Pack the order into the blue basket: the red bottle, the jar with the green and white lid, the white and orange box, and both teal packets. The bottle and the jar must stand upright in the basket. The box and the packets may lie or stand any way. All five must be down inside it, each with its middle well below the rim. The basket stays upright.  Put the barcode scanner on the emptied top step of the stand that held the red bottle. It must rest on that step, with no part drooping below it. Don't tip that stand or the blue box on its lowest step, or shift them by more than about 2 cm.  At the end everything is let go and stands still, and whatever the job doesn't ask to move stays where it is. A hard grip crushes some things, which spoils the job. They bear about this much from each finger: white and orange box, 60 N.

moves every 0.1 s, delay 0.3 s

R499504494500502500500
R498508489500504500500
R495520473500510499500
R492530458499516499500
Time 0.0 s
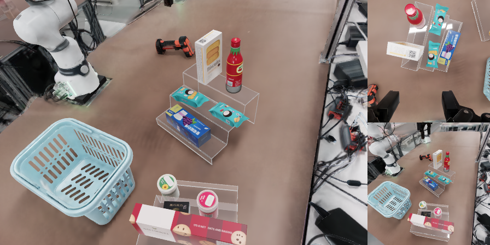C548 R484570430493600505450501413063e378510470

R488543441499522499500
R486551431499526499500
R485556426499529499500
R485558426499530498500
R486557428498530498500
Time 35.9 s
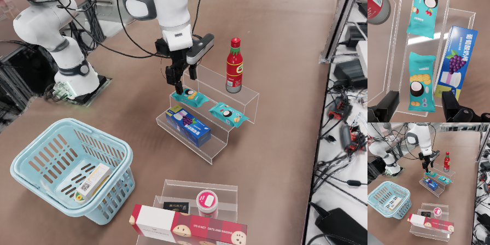C548 R483640422503600498443500418063e385513466

R499504501
R498509501
R498520501
R498529501
R498529501
R498524500
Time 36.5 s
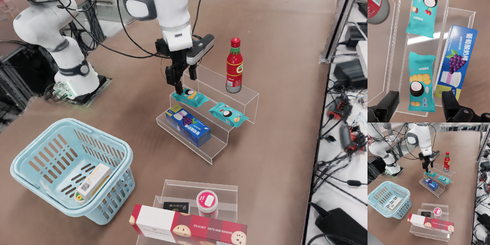C548 R483641422503600499442500418063e386513466

R499514500
R499506500
hold
hold
hold
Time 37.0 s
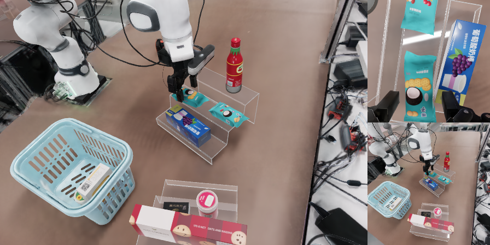C548 R482650422502600499442500418063e390515464

R499503501
R499507501
R498511501
R499514502
R499515501
R500514501
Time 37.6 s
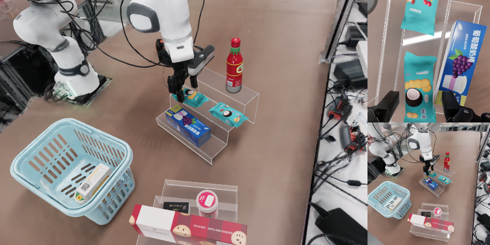C548 R483650422503600498442500418063e390515464

R500510501
R500506501
R500503501500500500460
R500501501500500500460
R500501500500500500460
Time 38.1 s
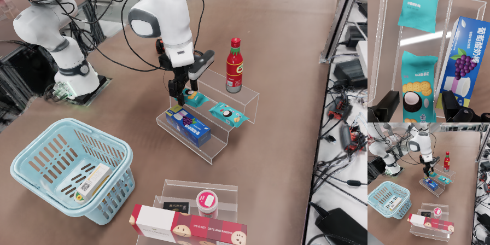C548 R482654422503600499443500418063e392516463

R499500500500500500460
R499500500500500500460
R499501500500500500460
R499494500500500500460
R498487499500500500460
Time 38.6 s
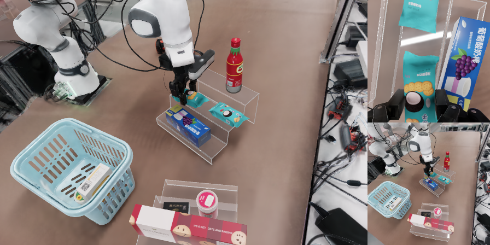C548 R483654423503600498443500418043e392516463

R496466497
R493446495
R475430485501500501490
R459423476501500502490
R437435465502500503490
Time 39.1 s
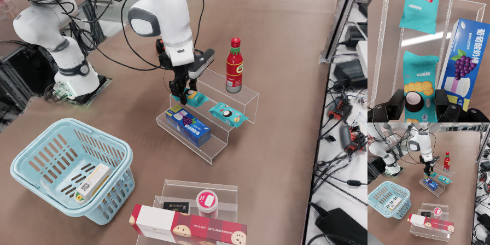C548 R483652422503600498442500418043e390516464

R422450458502499503490
R413465456503499503490
R410473458504498503490
R411476460504498503490
R414475461504497503490
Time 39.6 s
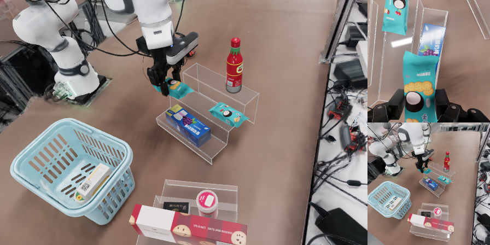C548 R468630409501600498440499420042e375510468

R416477462503497503490
R417480462503497502490
R417485461503498502490
R417489461504498502490
R417491460504498502490
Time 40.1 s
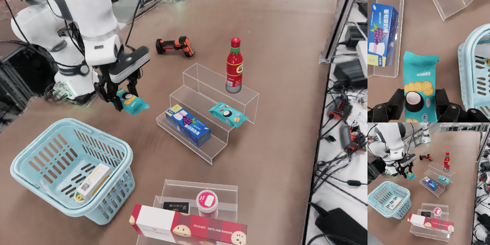C548 R436624389497600501439499421042e362508470

R419491458504497502490
R424490458504497502490
R429490458504497503490
R446501465503497503490
R461512473503497503490
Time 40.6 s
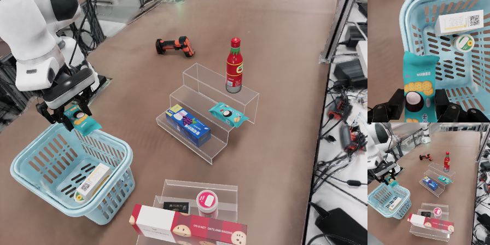C548 R400622371494600504438499422042e357508468

R480517484503497502490
R493517489502497501490
R501510492501497500490
R503503493501497499490
R503497494500498498490
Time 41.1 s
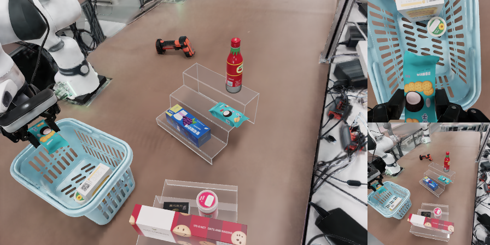C548 R385625362491599506438499422042e358509464

R504494494500498498490
R504494495500498497490
R504494495500498498490
R503495497
R502497499
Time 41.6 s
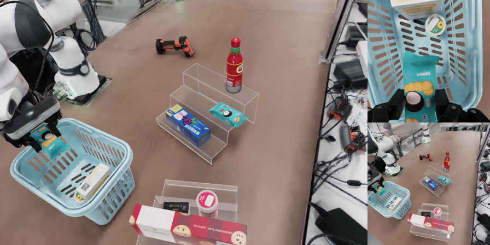C548 R384628361490599506438499421042e360509462

hold
hold
hold
hold
hold
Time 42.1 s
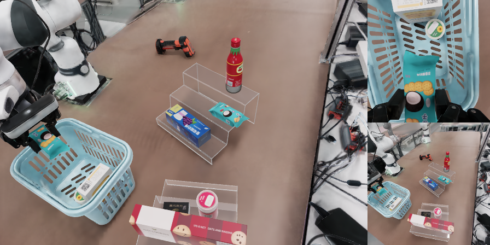C548 R385627360491599505440499420042e360509462

hold
hold
hold
hold
hold
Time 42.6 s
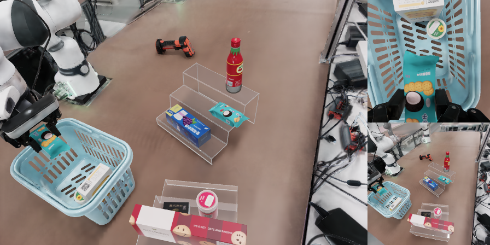C548 R385627361491599506440500420042e360509462

R500506499
R500512499
R500528499
R500543498
R501559497
R500569497
R499574497
R499574496
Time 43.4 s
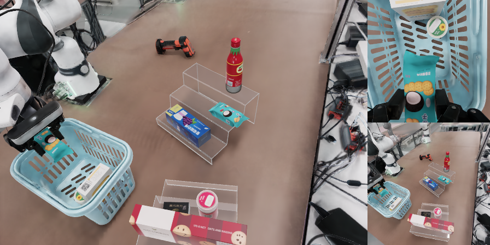C548 R385635361491599508439501421042e364511457

R501570495
R503565494
R504552494
R504542493
R503529492
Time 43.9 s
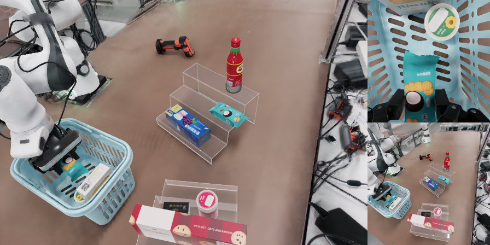C548 R386662361491599508439501421042e375517446

R501520492
R500514492
R500511493
R500507494
R500506494
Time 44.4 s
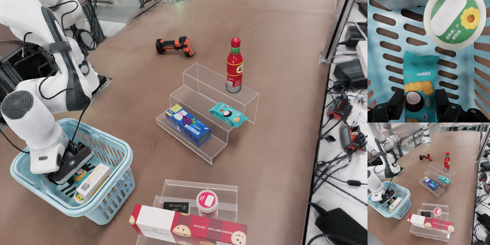C548 R387674361491599509439501421042e381522438

R500506494497499499514
R500506494
R500506495497499500510
R499505497497499500506
R499503499
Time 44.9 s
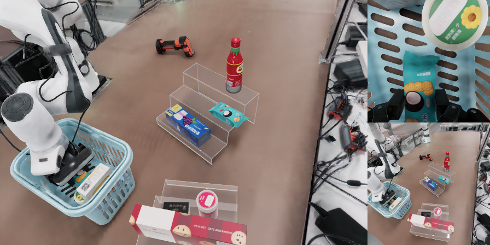C548 R387675360491599509439502421046e381523437

hold
R499498501
R499497501
R499496501
R499497501
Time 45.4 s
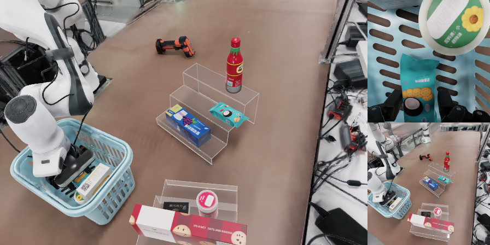C548 R387678359491599507440500420052e382524436

R499497502
R499497503
R499497503
R499496503
R500496502
